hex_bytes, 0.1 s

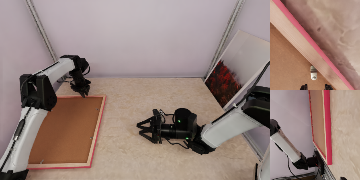R 23 476 303, -96 20 20, 20 98 -5, 50. L -325 535 590, 0 100 3, 57 -2 82, 17. Camera 579, 0 64 77, 100 0 0

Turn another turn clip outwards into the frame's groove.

80080080080080080073D7FF7FB81A8067F97FFD0C
